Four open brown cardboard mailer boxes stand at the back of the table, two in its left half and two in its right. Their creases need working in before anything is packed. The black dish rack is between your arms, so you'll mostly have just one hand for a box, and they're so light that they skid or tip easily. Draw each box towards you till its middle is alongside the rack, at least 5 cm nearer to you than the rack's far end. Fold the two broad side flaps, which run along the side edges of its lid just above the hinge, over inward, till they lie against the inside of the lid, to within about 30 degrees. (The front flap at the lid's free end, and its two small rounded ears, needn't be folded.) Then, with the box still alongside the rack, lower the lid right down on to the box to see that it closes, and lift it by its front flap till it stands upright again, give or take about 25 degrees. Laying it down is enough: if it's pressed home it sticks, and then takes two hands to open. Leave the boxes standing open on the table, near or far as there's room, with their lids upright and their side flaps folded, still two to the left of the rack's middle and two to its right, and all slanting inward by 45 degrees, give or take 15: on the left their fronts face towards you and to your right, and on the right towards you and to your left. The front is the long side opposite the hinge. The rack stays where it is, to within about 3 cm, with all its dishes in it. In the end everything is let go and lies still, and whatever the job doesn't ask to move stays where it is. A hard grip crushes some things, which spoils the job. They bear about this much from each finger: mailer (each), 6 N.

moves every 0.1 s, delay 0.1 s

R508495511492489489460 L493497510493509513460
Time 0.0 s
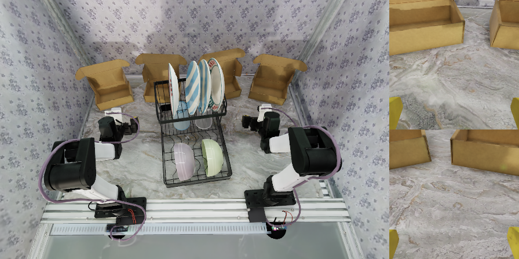C560 R576694385500547588600501499093 L415691379493544590600499508093

R515490523484479479460 L487494521486518525460
R521482534478469470474 L481488531481527536474
R519480535474463466494 L481488533477532541494
R515494524467459464500 L484502524471534543500
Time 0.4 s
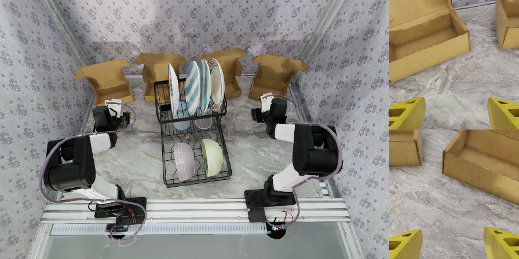C560 R583684399499556583595476518049 L408683390493550586596527491049

R514510514461459464500 L485514517467534544500
R516514508459459464500 L483516514465534544500
R518509507460460464500 L480512514466534545500
R522504507461460463500 L476508514467533546500
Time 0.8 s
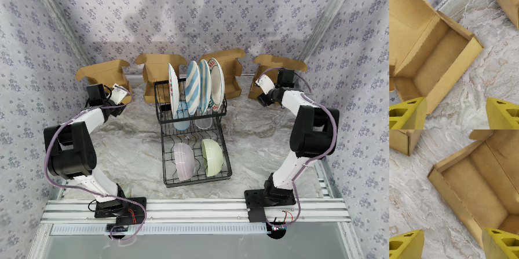C560 R588681412497579562567456560049 L403681401493569572569556453049

R526501506461462461500 L475506512467533547500
R519506493468472472500 L483509502473524534500
R511512479476483483500 L490512491480515521500
R501515471481491492500 L498514485486508510500
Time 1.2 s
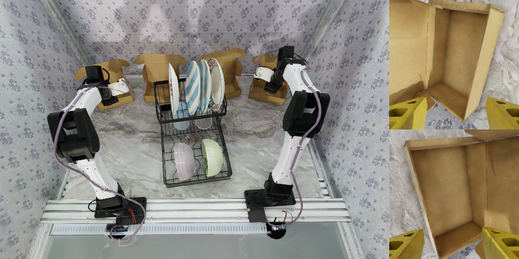C560 R595679420507589545536455582049 L396679408483578561536562430049

R499510479487495495500 L501511489490505505500
R498506488492497497500 L502507494493503503500
R498504492494498498500 L502506496495502502500
R498502496496499499500 L502504498496501501500
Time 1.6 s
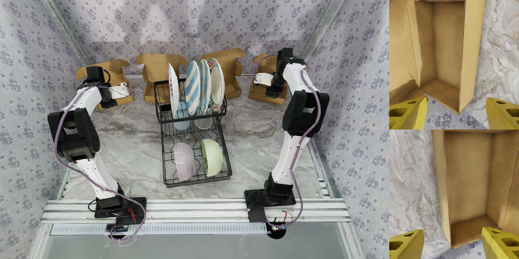C560 R595682415510593535528464589049 L396682404481582554528557423049

R499502498
R499501500
hold
hold
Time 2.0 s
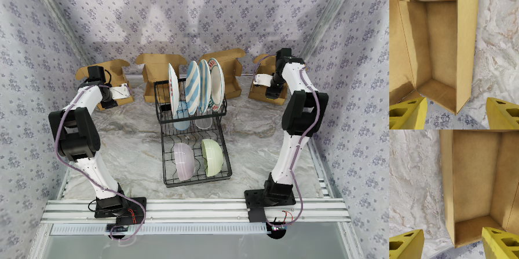C560 R595682414510594533528465590049 L396682404481583553527556422049

hold
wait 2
R501514508498500501500 L498509508494500498500
R502528515495499502500 L497518515487500495500
R503539516493499503500 L496527519481501493500
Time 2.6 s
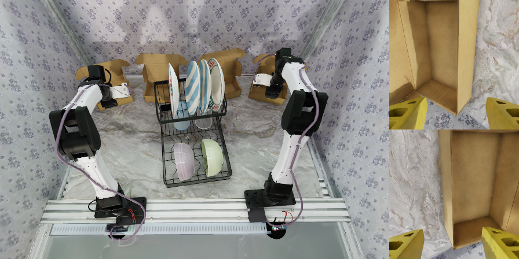C560 R595684417510594533528466590049 L395683409482584550528554420049

R502543512492499503500 L496534511476501492500
R501536503494500502500 L499537501476501491500
R501527501 L500537494477501491500
R501517499 L501536486482501492500
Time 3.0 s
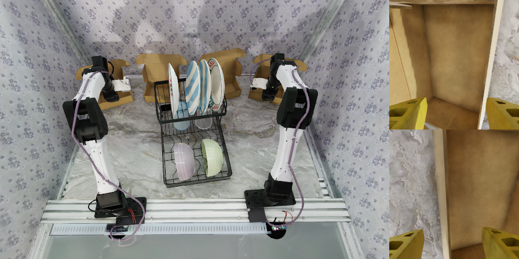C560 R595696420509596525528473592049 L394690418485591538529541413049

R501515498 L501535482487500493500
R500513498501500501470 L501533479490500494500
R501509499501500501470 L501535480491500494500
R501506500501500501484 L501535480491500495470
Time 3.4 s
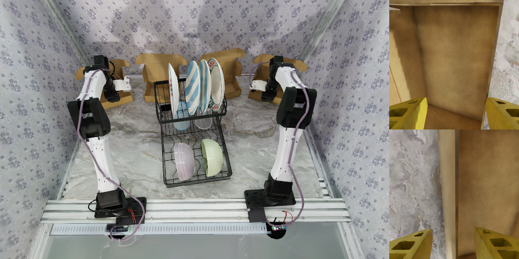C560 R595700419509597524528474592019 L394693419486593534529536412048

R501504500 L501535480490500494470
R501504500 L499533484491500495484
R501504500 L498529490494500496500
R501503499 L498529490494500496500
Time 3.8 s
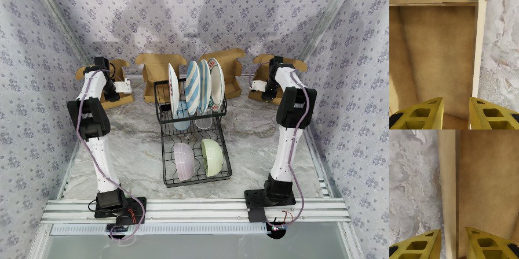C560 R595700420509596525528473592019 L395694416488595530530532410019

R500502499 L498530490494500496500
L498529490494500496500
R499498501 L498529490494500497500
R499498501 L498529490494500497500
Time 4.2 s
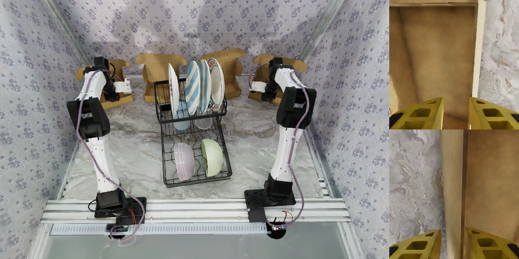C560 R595701419509596525528474592019 L395694416488595530530532410019

R499498500 L498529490494500497500
R499498500 L498529490494500497500
R499498500 L498529490494500497500
R499498500 L498529490494499497500
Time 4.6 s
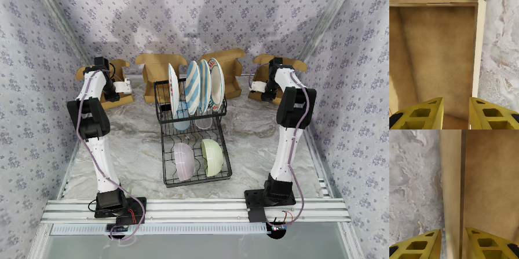C560 R595701420509596525528474592019 L395694416489595530530532410019

R499498500 L498529490494500497500
R500498500 L498529490494500497500
R500498500 L497529490494499497500
R500498500 L498529490494499497500
L498529490494499497500
R500498500 L498529490494499497500
R500500500 L500500500500500500500
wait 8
L499500493499500499515
L498499487498499498515
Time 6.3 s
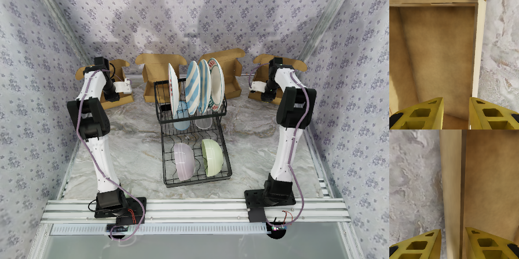C560 R595701420508596525528474592019 L395694417488594531529533410025

L498505485496499497509
L499512483493500497500
L499520484492500496500
L499528485491499496500
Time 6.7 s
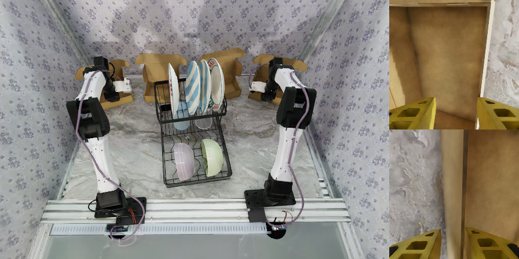C560 R595701419508597525528474592019 L394693417488594533529535411033

L499530485491499496500
L499532486491499496500
L499532485491499496485
L499532485491500496485
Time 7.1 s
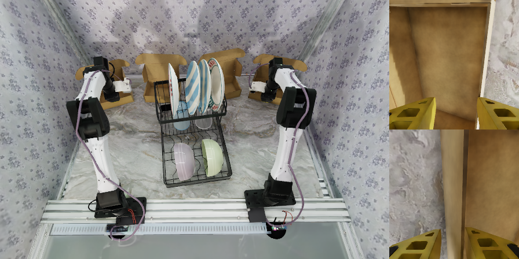C560 R595702419508597525528474592019 L395694417488594533530535411030

L498531486491499497492
L497530489493499497500
L497530489493499497500
L497530489493499497500
L497530489493499497500
L497530489493499497500
L497530489493499497500
L497530489493499497500
L497530489493499497500
L497530489493499497500
L497530489493499497500
L497530489493499497500
L497530489493499497500
L497530489493499497500
L498530489493499497500
L497530489493499497500
L497530489493499497500
L500500500500500500500
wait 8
L498495495
L496489491
L498490487499499500517
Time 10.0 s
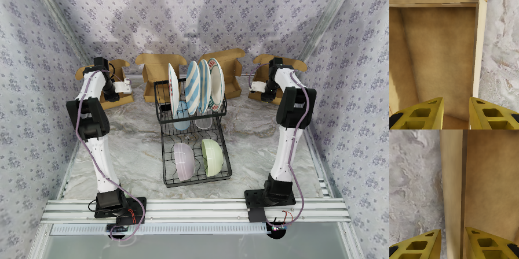C560 R595701419508596525528474592019 L395694416489594531530533410019

L499492483498499499517
L499493482498499499510
L499494484497499499500
L498493488
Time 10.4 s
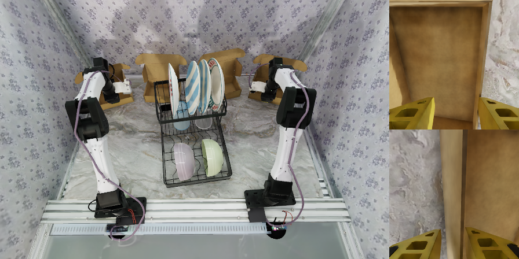C560 R595701419508596525528474592019 L395694415489594532530534411035

L498493489
L498492490
L498493490
L498492491
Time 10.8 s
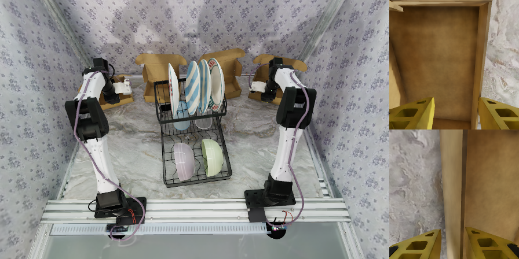C560 R595701419508596525528474592019 L395694414490594531530533410035

L498492492
L498492494
L498490497
L500487503
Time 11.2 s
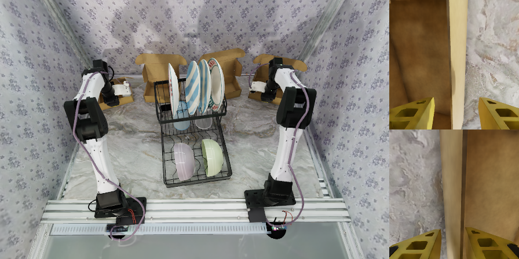C560 R595701419508596525528474592019 L395695411490596527531529409036

L501487505504501501500
L501491506503501501500
L501495505
L501499505
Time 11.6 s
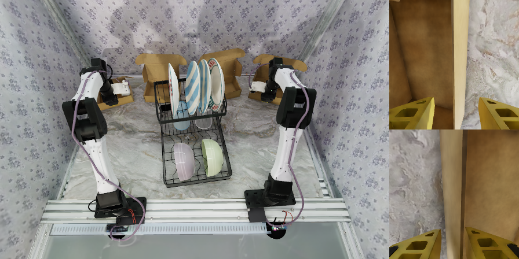C560 R595701419508596525528474592019 L394692411490595529531530410036

L501499505
L501499505
L501499505
L500500504
L500501502
L500503501
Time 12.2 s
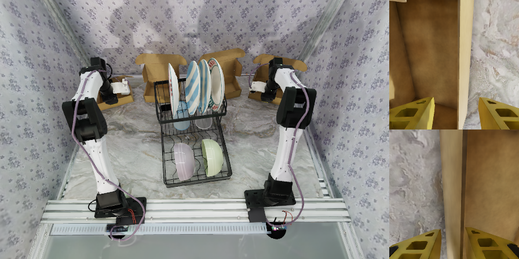C560 R595701419508596525528474592019 L394691412489595530531532410036

L500504500
L500504500
L500504499
L500504499
L495494516514499504512
L490485532528499508512
L490483529531499509507
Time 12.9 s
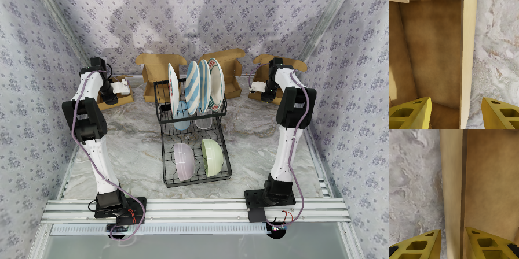C560 R595701419508596525528474592019 L394694412488593534530536412047

L491473527533499510500
L492464528531500509500
L493463527527500508500
L493465528524500507500
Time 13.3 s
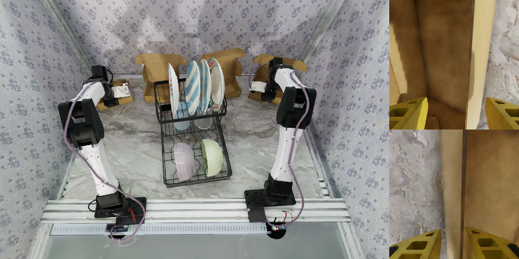C560 R595701419508596525528474592019 L392693415482585550528553420047

L494469524521500506500
L494473522516500505500
L494473521512500504500
L493471524511500503500
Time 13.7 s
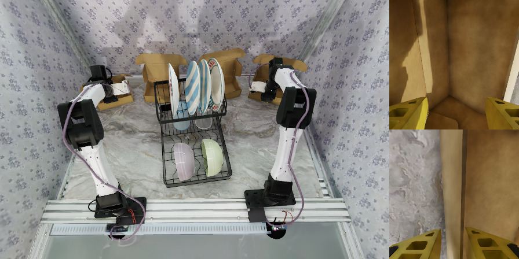C560 R595701419508596525528474592019 L390689420479577560525563427047

L492468529511500503500
L491476528509499503500
L493493523504499501500
L493507520500499501500
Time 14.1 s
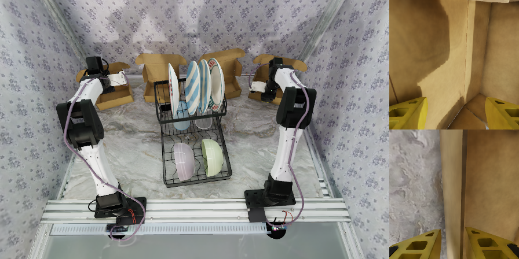C560 R595701419508596525528474592019 L389677428477569568522572434047

L493511518499499500500
L495514509497499500500
L497516499495499499500
L505524475485499495500
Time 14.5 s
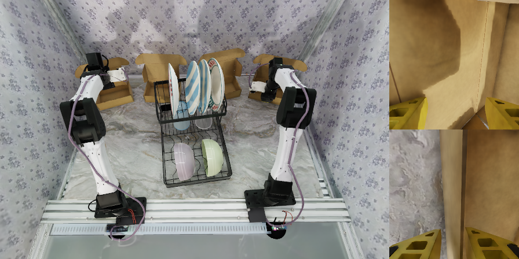C560 R595701419508596525528474592019 L388677432477569568522572434047

L511530456476499492500
L515528448473499491500
L517520446473499491500
L517512455478499491500
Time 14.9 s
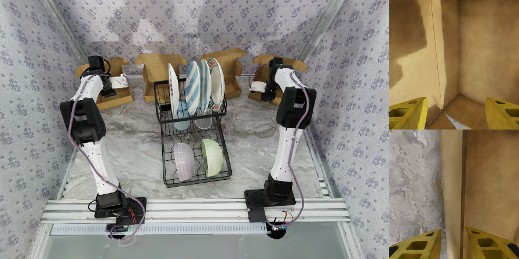C560 R595701419508596525528474592019 L390688420481586548526552418047

L514507464481498491500
L511505478486498492500
L509508487489498493500
L508515491491499493500
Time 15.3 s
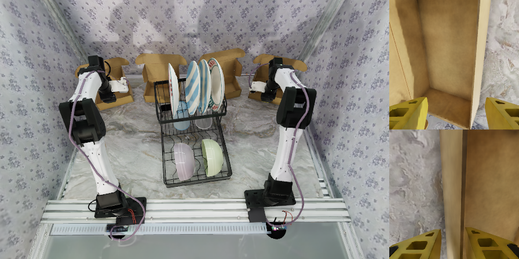C560 R595701419508596525528474592019 L392685414484591538528541413047

L508523490491499494500
L507523490493499494500
L506517494495499495500
L506515496496498495500
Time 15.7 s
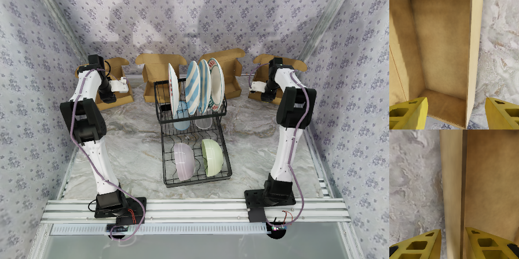C560 R595701419508596525528474592019 L393687412486593534528536411047

L506515496497499496500
L505513497497499496500
L503509498498499497500
L502508497
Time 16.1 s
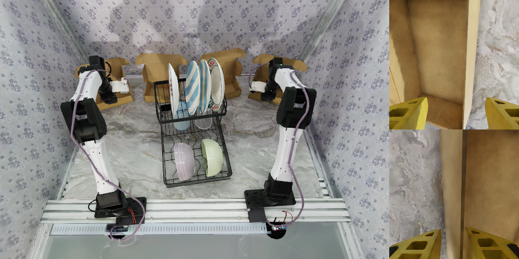C560 R595701419508596525528474592019 L394689412489594533530535411047

L501505498
L500502498
L500501498
L500501498
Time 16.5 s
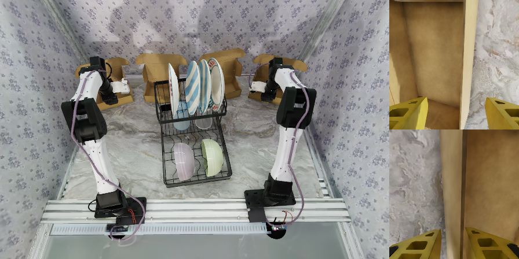C560 R595701419508596525528474592019 L394690412489594532531533411047

L500501498
L500501498
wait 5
L499506501
L499513502498500500500
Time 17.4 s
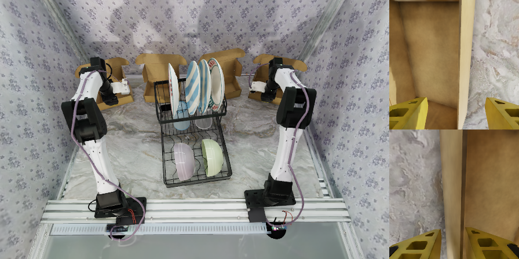C560 R595701419508596525528474592019 L394691412490595531531533411047

L498519504
L498522506498500500500
L497519508
L497516508500500500500
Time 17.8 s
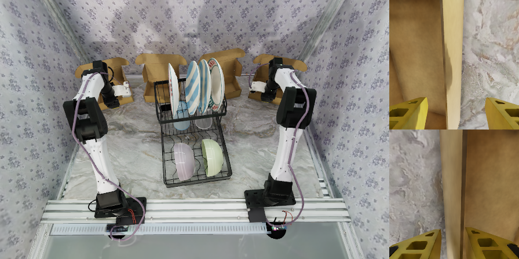C560 R595701419508596525528474592019 L395697410491596526531528409047

L497512510
L497511512502500501500
L497506512503501501471
L497502513504501501471
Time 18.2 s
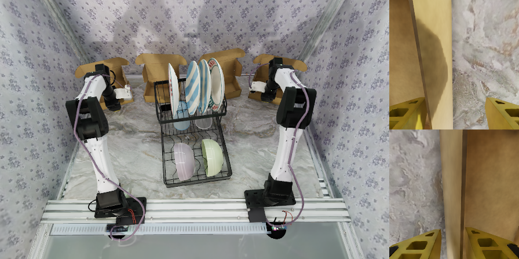C560 R595701419508596525528474592019 L395703410492597522532524408035

L497496513505501501485
L498496512504500501500
L498496511504500501500
L498496511504500501500
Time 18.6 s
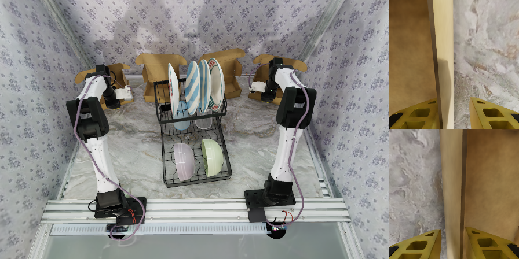C560 R595701419508596525528474592019 L395703411491597523532525408019

L498497509503500501500
L498497508503501501500
L498497507
L499497505
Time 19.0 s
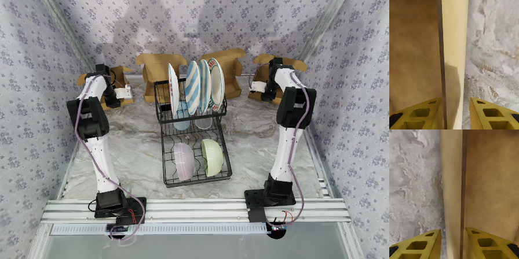C560 R595701419508596525528474592019 L394703412491597524531526409019

L499497504
L499498503
hold
hold
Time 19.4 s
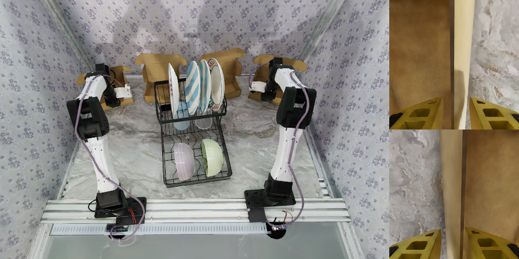C560 R595701419508596525528474592019 L394702413491596526531527409019

hold
hold
hold
R500498500499500501493 L500499500499500500492
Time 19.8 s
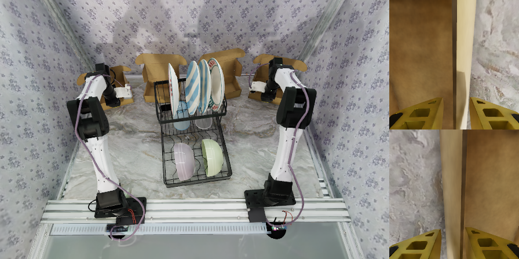C560 R595701419508596525528474592019 L394702413491596526531528409019

R501496499499500501493 L500497500498500499492
R500496499498500501491 L500498499497500499491
R500495501497499502495 L501500494495499498495
R499487497497499502500 L503495486493500498500
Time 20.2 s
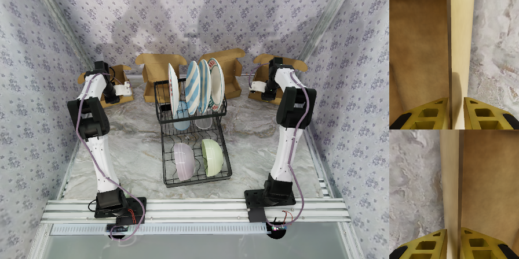C560 R595700420508596525528474592004 L393700417490595529530531410009

R497483494496499502500 L504488482491500498500
R494485485495499502500 L506481477492500497500
R492481480495498502500 L507478474492500497500
R486483467497496502500 L514483455492501498500
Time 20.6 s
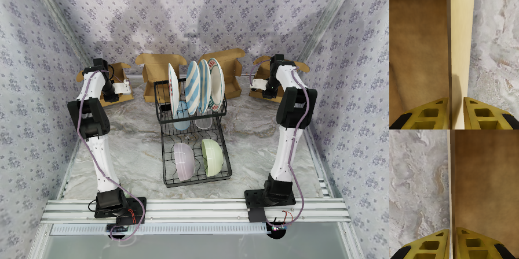C560 R595697419508597523527476593004 L394697415491596526531528409009

R480485454498494502500 L521480441494502498500
R475489446499493502500 L525475432498503499500
R471491454503492501500 L525473433500503500500
R469494460505491502500 L524480441503503500500
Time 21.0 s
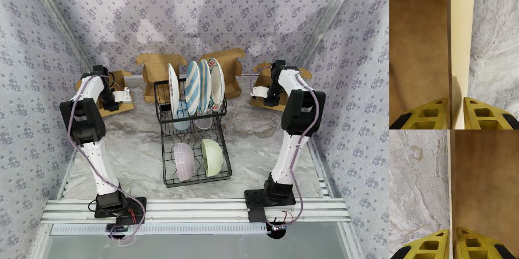C560 R590694398507598516524483596004 L400696393494599516530517406009

R470497461505491502500 L521483448505503501500
R471497461505492502500 L518488449506503501500
R472497460505492502500 L516491450506502501500
R473499462504492502500 L514496453505502500500
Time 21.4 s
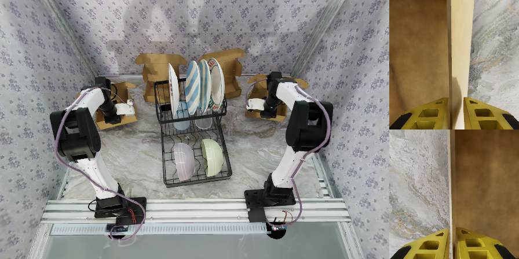C560 R583693381506598518516481597004 L406695375494599516528517405009

R475501466504492502500 L512499458504502500500
R481509477500495503500 L509505471501501500500
R486515486496497503500 L508510480498501499500
R491520495493498503500 L507514488495501498500
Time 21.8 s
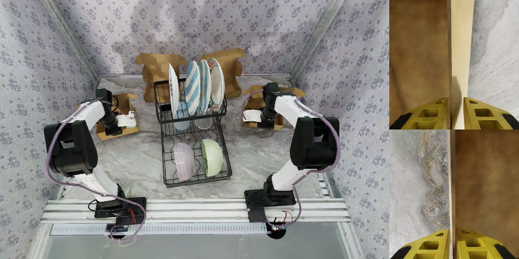C560 R578694371504598519511481598004 L409697366495599516527517405009

R492526497490499503500 L506519487492501497500
R493526497490499503500 L506520487492501497500
R493522498493499503500 L507521486492501497500
R493510501498499503536 L507519485493501497532
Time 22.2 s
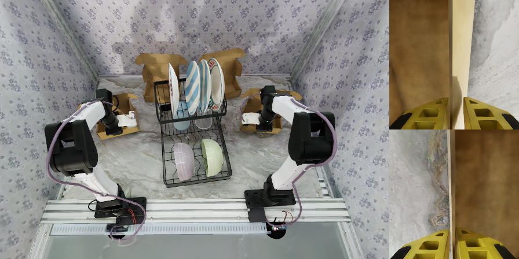C560 R578699369504599512511488599004 L409697367494598517527518405009

R493506502500499503536 L507518484494501498532
R493492497503499502519 L508503480497501499519
R493478493505499502500 L508481479502501500500
R492466491508499501500 L509465481506501501500
